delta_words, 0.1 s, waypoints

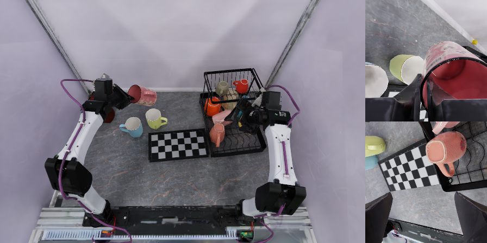R 230 726 448, -35 75 56, 80 56 -24, 87. L -246 724 581, 18 59 78, 71 -63 31, 7. Camera 981, 0 85 53, 100 0 0

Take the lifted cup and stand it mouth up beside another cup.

R right 30 down 10 away 30 tipaway 11 ccw 1 tipright 9 open 1 L left 40 down 30 away 10 tipnear 11 cw 1 tipleft 10 close 7
